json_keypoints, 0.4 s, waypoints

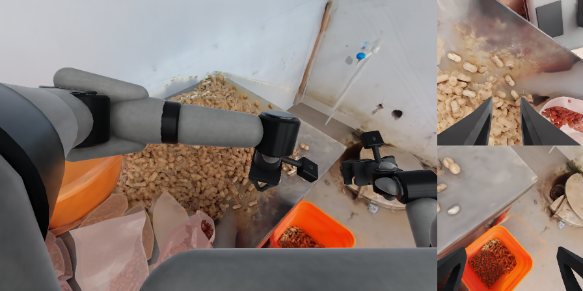R 472 -367 88, 72 -12 -69, 1 -98 18, 89. L 374 -49 149, 0 0 -100, -96 28 0, 26. Base. Camera 64 58 616, 69 0 -72, 0 -100 -1
{"right": {"points": [385.6, -352.6, 170.4, 471.3, -312.9, 78.4, 472.3, -420.4, 97.8]}, "left": {"points": [374.6, -49.5, 269.2, 351.9, -42.7, 149.3, 396.5, -55.9, 149.1]}, "base": [0.0, 0.0, 0.000]}

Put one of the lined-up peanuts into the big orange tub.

{"right": {"points": [385.6, -352.5, 170.4, 471.3, -312.9, 78.3, 472.3, -420.4, 97.8]}, "left": {"points": [374.8, -49.5, 269.1, 351.7, -42.5, 149.2, 397.2, -55.8, 149.0]}, "base": [18.6, 6.4, -0.013]}
